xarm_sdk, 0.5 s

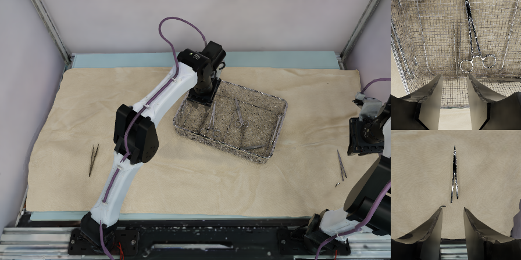R 245 -444 114, 34 0 -94, 1 -100 0, 26. L 419 14 105, 30 -12 -95, -38 -92 0, 29. Camera -174 27 934, 52 1 -86, 0 -100 -1
right.set_servo_cartesian([244.6, -444.3, 114.4, -179.9, -19.7, 0.5])
right.set_gripper_position(269)
left.set_servo_cartesian([419.1, 14.2, 104.8, -179.9, -18.9, -22.4])
left.set_gripper_position(298)

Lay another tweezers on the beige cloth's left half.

right.set_servo_cartesian([244.5, -444.9, 111.3, -179.9, -19.2, 0.5])
right.set_gripper_position(279)
left.set_servo_cartesian([419.2, 13.8, 77.8, -180.0, -19.2, -22.4])
left.set_gripper_position(374)
